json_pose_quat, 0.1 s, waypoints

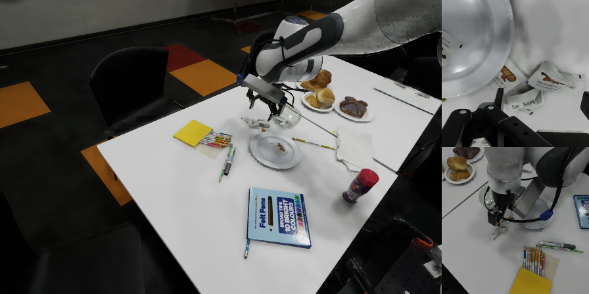R 732 -49 69, 10 2 -99, 96 27 10, 84. Camera 256 525 603, 54 -45 -71, -57 -82 9
{"arm": {"position": [0.732, -0.049, 0.069], "rotation": [0.034, 0.603, 0.796, 0.038], "gripper": 0.084}}

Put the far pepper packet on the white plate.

{"arm": {"position": [0.754, -0.047, 0.064], "rotation": [0.036, 0.638, 0.768, 0.041]}}
